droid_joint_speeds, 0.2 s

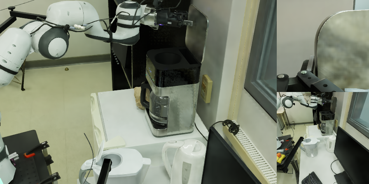R joints 19 46 -3 -56 -95 121 -75, 903 90 494, 75 -67 0, -67 -75 1, 84. Camera 130 -1089 1005, 34 78 -53, 92 -40 0

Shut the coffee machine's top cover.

[0.09, -0.34, -0.03, -0.53, -0.04, -0.16, 0.19, 0.05]
